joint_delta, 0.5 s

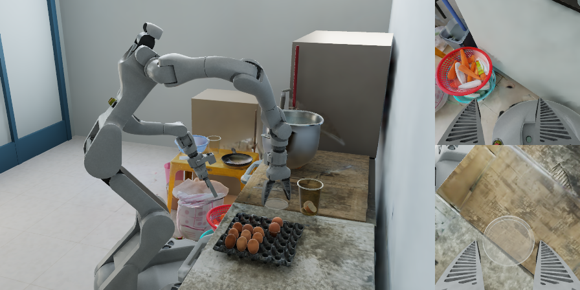R joints 51 -38 -146 -92 41 -23 34, 488 -271 24, 0 0 -100, 99 12 0, 118. L joints 81 0 2 -115 -3 60 2, 331 204 -129, 41 -4 -91, -1 -100 4, 119. Base. Camera -257 -1813 904, 28 90 -34, 96 -29 0

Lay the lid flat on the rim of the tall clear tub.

R482506503516499506496501 L500500500500500500500501 B500500500
